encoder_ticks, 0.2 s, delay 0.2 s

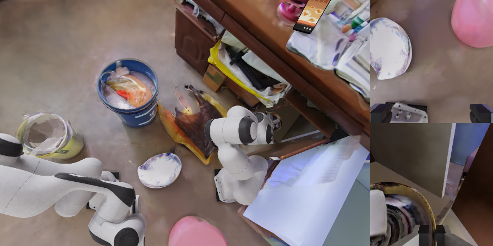R joints -123 -48 101 -163 -6 182 135, 298 -695 118, -10 -73 -68, -99 14 0, 4. L joints -115 -48 -5 -161 -4 113 13, -147 144 305, 0 0 -100, -100 -10 0, 78. Camera 33 42 1200, 28 -13 -95, -3 -99 12
651,1498,3199,189,1979,4118,3588,4,741,1502,1994,216,2006,3335,2193,78

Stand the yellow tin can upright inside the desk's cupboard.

451,1477,3264,275,1906,4273,3511,0,741,1502,1994,216,2006,3335,2193,78
